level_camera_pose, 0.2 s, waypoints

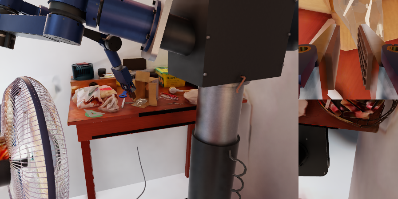R 463 146 1168, -2 100 1, 91 1 40, 75. L -91 347 1049, 30 89 35, 70 4 -72, 14. Camera 405, 0 33 94, 100 0 0
R616536542498600501591501540075 L477587512530589535570504428014

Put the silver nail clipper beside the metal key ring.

R616536542498600501592501540075 L474586515533591526555503417023
